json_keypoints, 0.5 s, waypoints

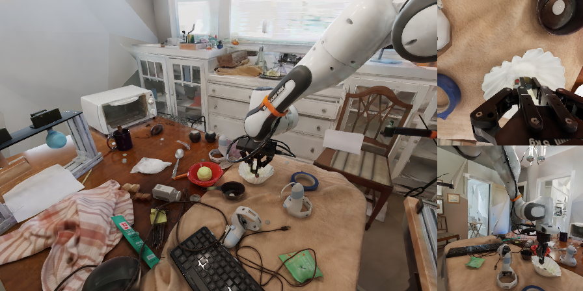R 625 -158 67, 1 0 -100, 99 17 1, 18. Camera 386 519 616, 45 -73 -52, -85 -52 0
{"arm": {"points": [624.6, -158.2, 186.7, 606.5, -161.4, 66.6, 644.2, -154.8, 66.8]}}

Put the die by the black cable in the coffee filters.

{"arm": {"points": [625.9, -156.2, 165.5, 615.6, -158.1, 45.5, 635.3, -154.7, 45.5]}}
